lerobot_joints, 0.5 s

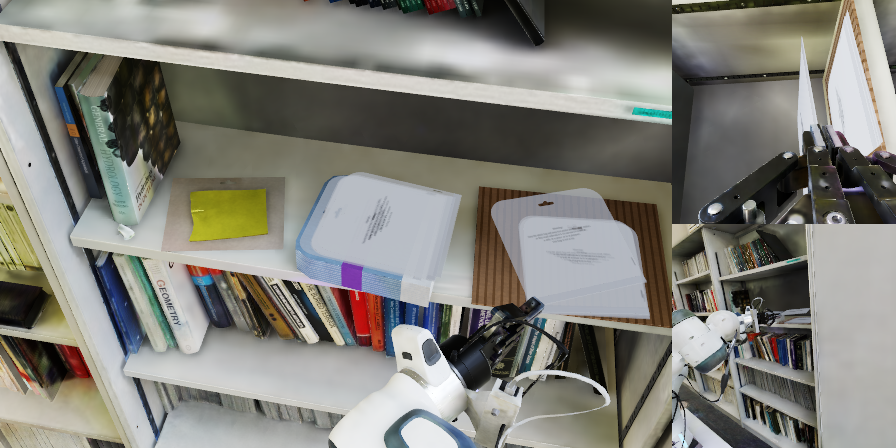R joints 85 -65 -73 -134 -153 93 11, 645 -204 503, 70 -71 4, 6 1 -100, 2. Camera -5 -4 1354, 68 7 -73, 9 -100 -1
{"j1.pos": 85.2, "j2.pos": -64.8, "j3.pos": -73.4, "j4.pos": -134.3, "j5.pos": -152.9, "j6.pos": 93.4, "j7.pos": 11.3, "grip.pos": 2}

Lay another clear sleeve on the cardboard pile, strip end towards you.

{"j1.pos": 93.0, "j2.pos": -56.0, "j3.pos": -78.6, "j4.pos": -129.1, "j5.pos": -147.3, "j6.pos": 83.0, "j7.pos": 17.5, "grip.pos": 0}
